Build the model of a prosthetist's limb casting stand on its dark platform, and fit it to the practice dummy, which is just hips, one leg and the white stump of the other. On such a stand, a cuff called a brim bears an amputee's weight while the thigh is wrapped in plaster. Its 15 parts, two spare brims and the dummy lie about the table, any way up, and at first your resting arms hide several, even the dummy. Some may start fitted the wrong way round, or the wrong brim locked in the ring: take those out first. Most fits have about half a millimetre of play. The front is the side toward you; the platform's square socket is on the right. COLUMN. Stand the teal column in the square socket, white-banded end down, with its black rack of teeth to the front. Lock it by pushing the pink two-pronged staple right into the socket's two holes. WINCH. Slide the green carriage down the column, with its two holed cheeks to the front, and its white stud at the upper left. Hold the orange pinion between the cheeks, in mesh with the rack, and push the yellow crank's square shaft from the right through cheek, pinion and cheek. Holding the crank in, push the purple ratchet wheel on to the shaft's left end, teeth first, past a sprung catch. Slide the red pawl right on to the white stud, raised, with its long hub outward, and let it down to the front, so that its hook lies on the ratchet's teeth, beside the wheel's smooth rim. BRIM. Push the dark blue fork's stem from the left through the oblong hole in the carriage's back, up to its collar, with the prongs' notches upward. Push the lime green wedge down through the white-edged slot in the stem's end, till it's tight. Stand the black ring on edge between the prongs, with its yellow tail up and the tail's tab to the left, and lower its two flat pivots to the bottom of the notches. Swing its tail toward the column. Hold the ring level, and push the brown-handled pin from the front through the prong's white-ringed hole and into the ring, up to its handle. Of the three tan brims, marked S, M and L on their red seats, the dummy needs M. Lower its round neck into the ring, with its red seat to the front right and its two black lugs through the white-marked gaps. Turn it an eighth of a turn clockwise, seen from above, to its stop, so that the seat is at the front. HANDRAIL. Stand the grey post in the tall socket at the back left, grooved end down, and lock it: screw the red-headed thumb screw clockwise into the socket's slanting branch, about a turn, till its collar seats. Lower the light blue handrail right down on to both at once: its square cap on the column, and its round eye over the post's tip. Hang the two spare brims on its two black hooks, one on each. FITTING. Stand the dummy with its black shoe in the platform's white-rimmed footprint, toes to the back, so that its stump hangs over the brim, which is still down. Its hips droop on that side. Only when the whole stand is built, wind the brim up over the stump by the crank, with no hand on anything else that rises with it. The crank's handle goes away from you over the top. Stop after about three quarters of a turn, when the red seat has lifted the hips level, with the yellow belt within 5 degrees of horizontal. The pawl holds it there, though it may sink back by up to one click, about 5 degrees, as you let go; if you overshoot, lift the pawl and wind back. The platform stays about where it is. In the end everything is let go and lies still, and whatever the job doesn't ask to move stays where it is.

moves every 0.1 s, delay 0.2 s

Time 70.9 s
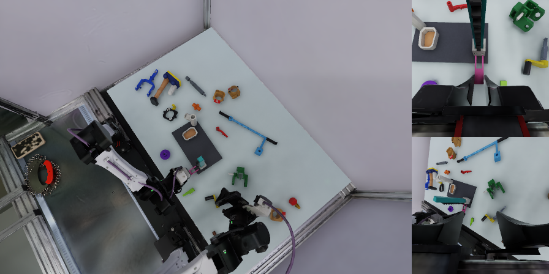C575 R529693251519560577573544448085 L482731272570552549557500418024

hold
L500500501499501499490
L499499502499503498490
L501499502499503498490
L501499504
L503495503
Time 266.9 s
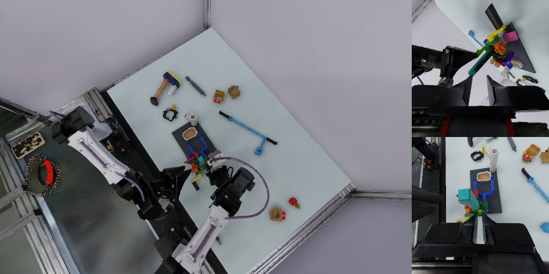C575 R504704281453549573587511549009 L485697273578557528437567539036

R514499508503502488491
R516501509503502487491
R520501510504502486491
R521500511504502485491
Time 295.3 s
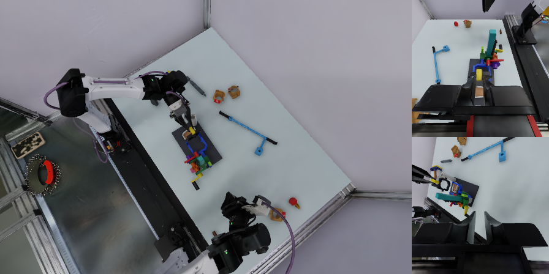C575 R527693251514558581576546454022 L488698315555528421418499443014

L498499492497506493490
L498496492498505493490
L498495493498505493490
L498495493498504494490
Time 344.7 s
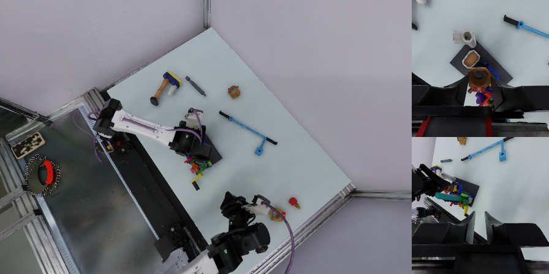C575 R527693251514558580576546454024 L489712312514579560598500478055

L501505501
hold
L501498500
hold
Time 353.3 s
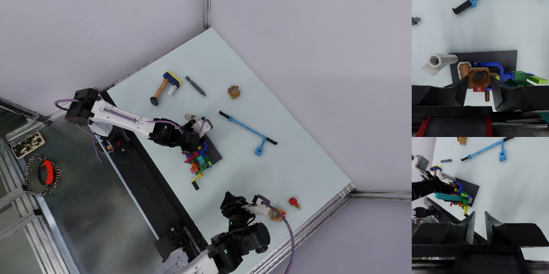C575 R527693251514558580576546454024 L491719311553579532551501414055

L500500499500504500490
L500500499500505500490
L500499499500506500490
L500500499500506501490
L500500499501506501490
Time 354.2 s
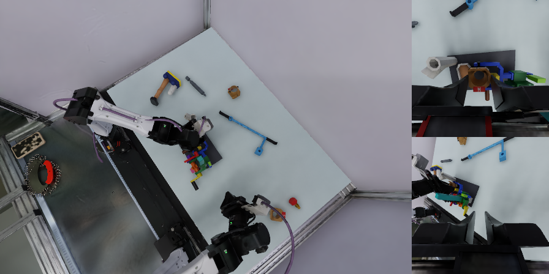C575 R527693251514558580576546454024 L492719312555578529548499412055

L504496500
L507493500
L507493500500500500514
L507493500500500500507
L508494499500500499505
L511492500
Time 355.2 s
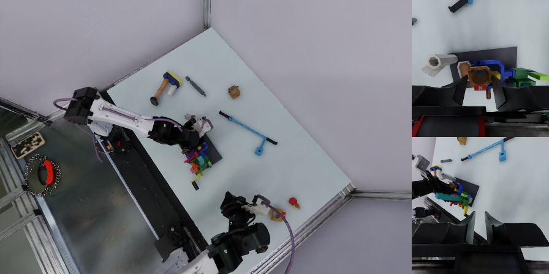C575 R527693251514558580576546454024 L491719311553580528547500412061

L505497501
R496499495493491499500 L490495498501499500500
R491498489485482498500 L476492494501499502500
R505495489479472492506 L465483492503501505500
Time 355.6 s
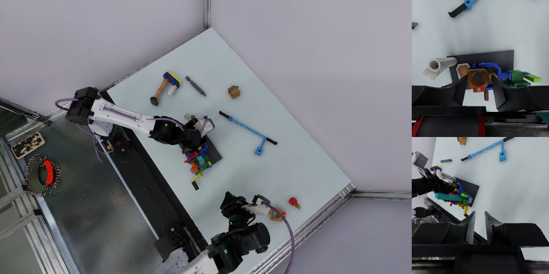C575 R527693251514558580576546454024 L493718311554580528547499412061

R516499488474465488506 L455473492505504507500
R532509489472462484511 L459460510512513515500
R541517489471460482507 L466451530520520523500
R548526488471459481515 L484453553523526530500
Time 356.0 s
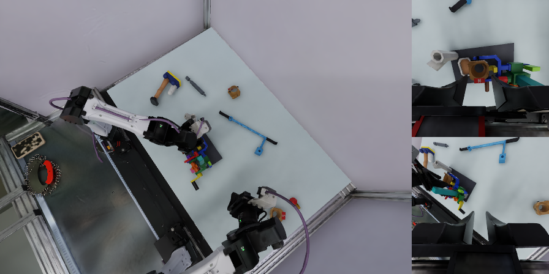C575 R534687251505568573588531465030 L487714309552581527544503410061

R553531487471459480511 L493463569524529535500
R555536486471459481513 L494488579522532541489
R556538485470460481506 L492503579518534545489
R555540484469460482500 L492512575510537544485
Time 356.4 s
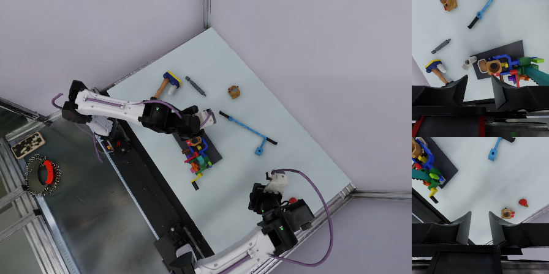C575 R553692251499584555600506492046 L489696323544583534524525406059

R555540483467460483500 L495513572503539540492
R553539482465461484500 L495522569496540536490
R552536481464462485500 L495530566492541534495
R549533480462465487500 L495540560487541529500
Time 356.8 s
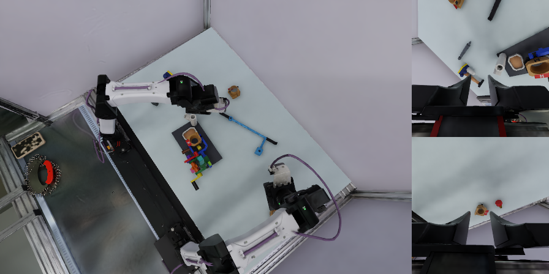C575 R573703249503595531596489527051 L492699350521591535487539409042

R547529480461467487500 L495548554483541525500
R541528482464472489500 L494550543481537519500
R534528485467477491500 L494548535480533514500
R525530488477484494500 L495541522481527509500
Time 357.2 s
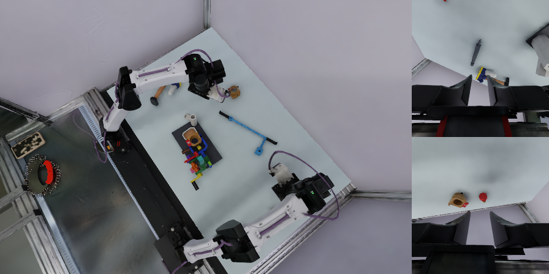C575 R591713246513599504581487557051 L493710374506597523451523416039

R519531490485491496500 L496534512483522506500
R508530490490495500500 L495526503486516505500
R500531489492497503500 L495520499488511504500
R495528491492497505500 L496512494491507503500
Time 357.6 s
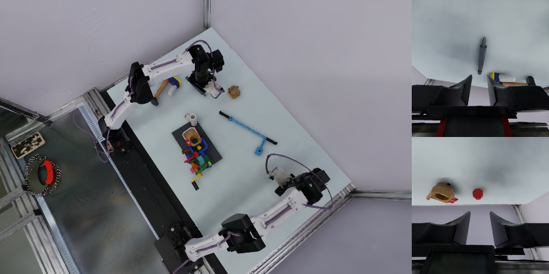C575 R599720244521597489572492569051 L492723386501600509433508426039

R493523491493498505500 L495508491492505502500
R494517491493498505500 L493504489493503503500
R493514491494498504500 L494503488494502503500
R493514491493498505500 L493503488494501503500
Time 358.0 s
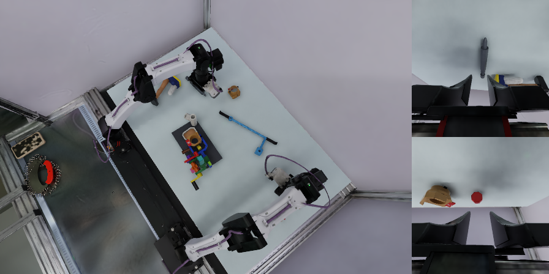C575 R600724244522597488571493570051 L493727389501600505428505431039

R493514491493498505500 L493503489494501502500
R493511492494499504500 L494503490495501502500
R493508493496499504500 L495502492496500502500
R494503495497499503500 L495501494498500502500
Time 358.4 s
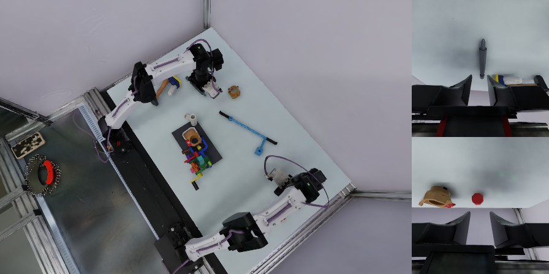C575 R600726243521597486570495571051 L493727387501600503427503431039

R496500497 L497500496
R498499499 L498500498
L500497500
L501496500
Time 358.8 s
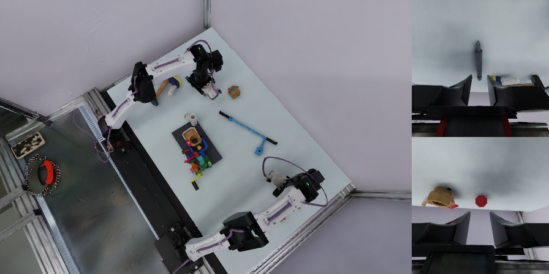C575 R598727242518597483569499572051 L491728386499600500427499432039

L502495501
L502495501
L502495501
L502495501
L502496501
L502496501
L502496501
L501496501
L501496501
L501496501
L500496501
L500497501
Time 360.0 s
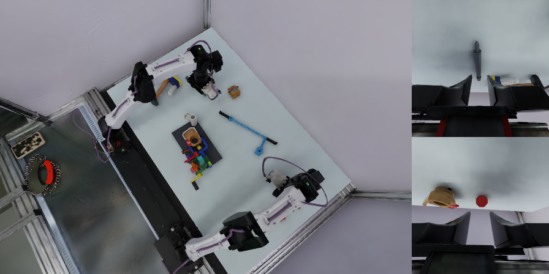C575 R598727242518597483569500572051 L491729386498600500427499432039

L500498501
hold
hold
hold
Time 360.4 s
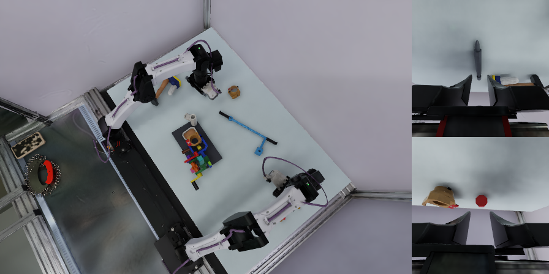C575 R598727242518597483569500572051 L491728386499600500427499432039

hold
L503510500
L506520498
L506527499
L504534499
L502533499
L502529500
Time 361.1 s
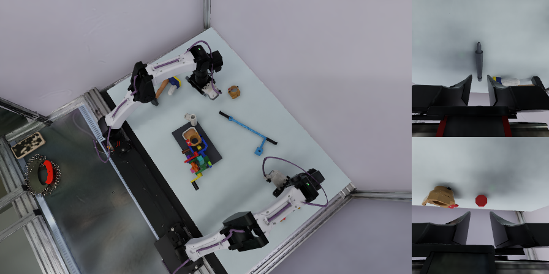C575 R598727242518597483569500572051 L492730386500600500427500431039

L503522501
L503518501
L501516500
L499516499
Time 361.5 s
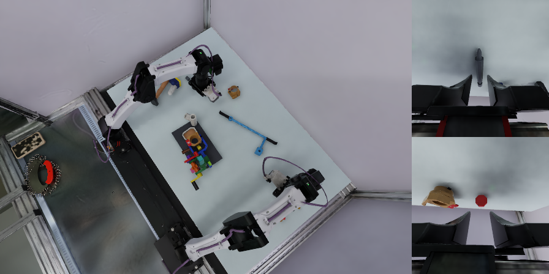C575 R598727242518597483569500572051 L492735386500600501427501431039

L498516498
L497516498
L497516498499501503500
L497514498
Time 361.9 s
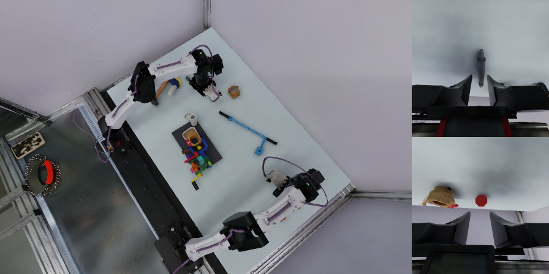C575 R598727242518597483569500572051 L493735386501600501427502431039

L499511499
L499510499
L499509498
L498508498
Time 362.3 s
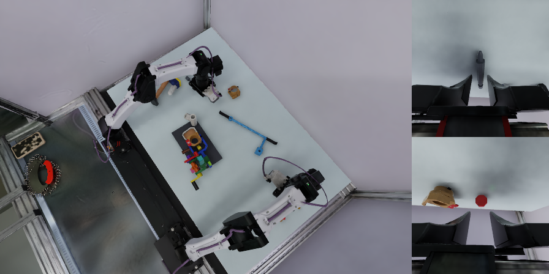C575 R598727242518597483569500572051 L492736386500600501427501431039

L498507499
L499505499
L499502500
hold
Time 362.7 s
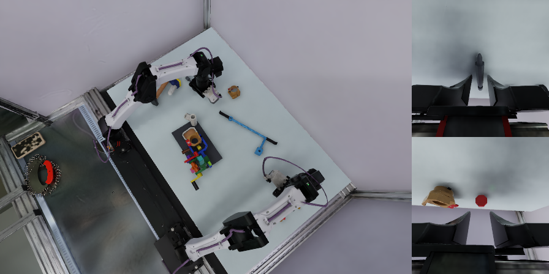C575 R598727242518597483569500572051 L492738386499600501427500432039

L500498500
L500497500
L500498500
L500498500
L500498500
L500498500
L500498500
L500498500
L500498500
L500498500
hold
L500498500500500499469
L500498500500500499469
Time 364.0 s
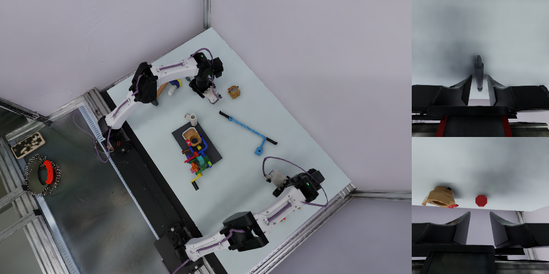C575 R598727242518597483569500572051 L492739386499600500427499432039

L500498500500500499478
L501497501500500499491
L501497501500500499491
L501497500500500499491
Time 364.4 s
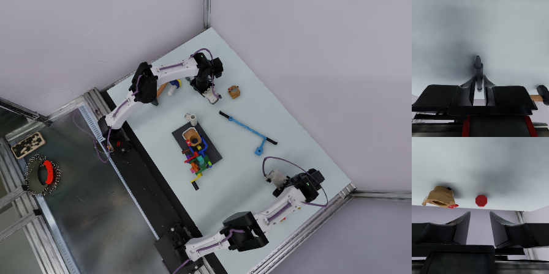C575 R598727242518597483569500572051 L492739385498600500427499432017

L501497500
L501497500
L501498500
L501498500
L501498500
L501498500
L502498500
L501498500
L501498500
L501498500
L501498500
L501498500
L501498500
L501498500
L501498500
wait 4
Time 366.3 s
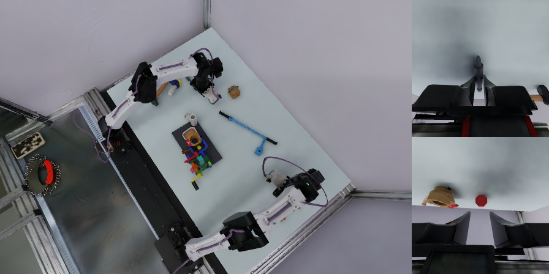C575 R598727242518597483569500572051 L492739385499600500427499432018

hold
R501510503
R502519505499501500500
R503526502
R505531498
R506525497
R505520497
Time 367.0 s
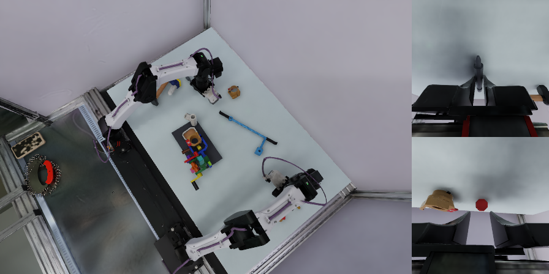C575 R599731242517597482569501572051 L492739385499600500427499432018

R504515498
R503514497
R501512496
R501510496
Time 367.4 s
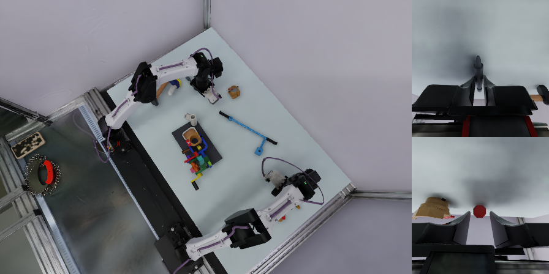C575 R600735243518597483569500572051 L492739385499600500427499432018

R500509496
R500509496
R500508496
R500507496
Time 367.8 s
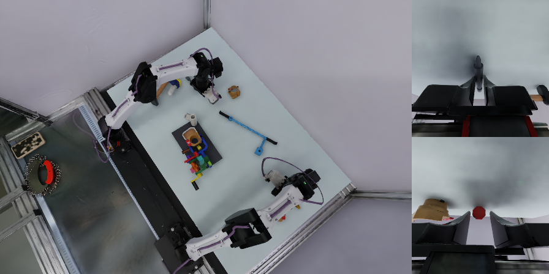C575 R600736243518597483569500572051 L492739385499600500427499432018

R500505496
R501502496
R501500497
R501499497
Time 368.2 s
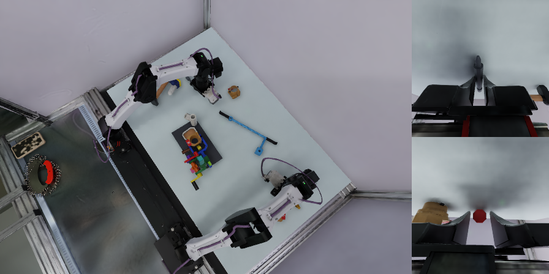C575 R600738242518597482570500572051 L492739385499600500427499432018

R500499498
hold
hold
hold
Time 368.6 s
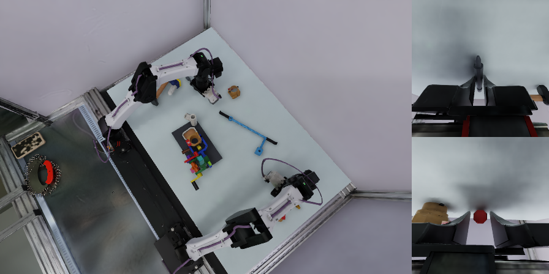C575 R600739242518597482570501571051 L492739385499600500427499432018

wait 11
R500499501500500499468
R500499501500500499468
R501498501500500499476
R501497501501500499488
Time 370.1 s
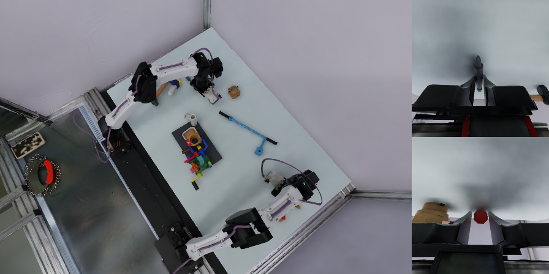C575 R600739241517597481570501571037 L492739385499600500427499432018

R501497501501500500488
R500498502501500500488
R500497502
R500498502
R501497501
R501498501
R501498502
R501498502
R501497501
R501498501
R501498501
hold
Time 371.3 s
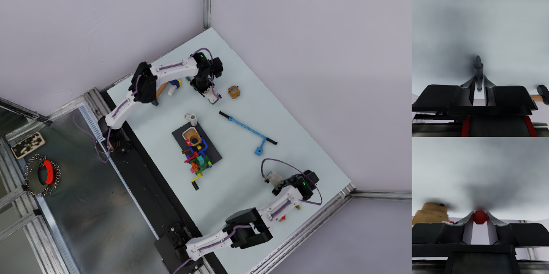C575 R600739241518597481570501571032 L492739385499600500427499432018

hold
hold
hold
hold
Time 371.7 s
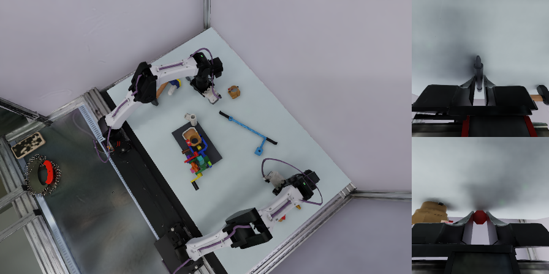C575 R600738242518597482570500571032 L492739385499600500427499432018

R494487498499500502490 L495489496498500502490
R489474496499500505490 L490478492497500504490
R479455506504498507490 L492456490494498500490
R470439516510496508490 L493442488491496495490
R453437529519494512490 L502430483484492482490
R440438540526493514490 L509426476478489471490
